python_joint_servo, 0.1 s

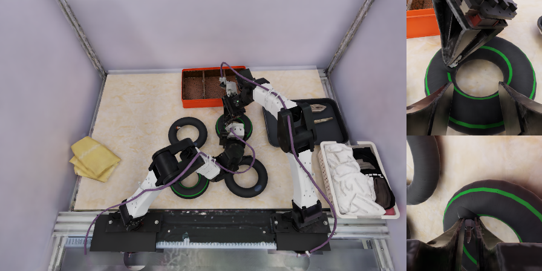R joints 21 131 108 -46 -31 -5, 425 -49 61, 8 60 -80, 53 -70 -48, 13. L joints -62 132 64 59 -56 -6, 365 -76 61, 99 -10 -10, -10 -100 -1, 56. Camera -160 10 979, 48 4 -88, 1 -100 -4
right.servo_j([0.372, 2.292, 1.881, -0.798, -0.547, -0.082])
right.gripper.move(0.013)
left.servo_j([-1.084, 2.299, 1.113, 1.037, -0.974, -0.112])
left.gripper.move(0.056)

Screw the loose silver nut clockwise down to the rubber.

right.servo_j([0.374, 2.289, 1.877, -0.791, -0.545, -0.115])
right.gripper.move(0.000)
left.servo_j([-1.086, 2.326, 1.089, 0.988, -0.965, -0.115])
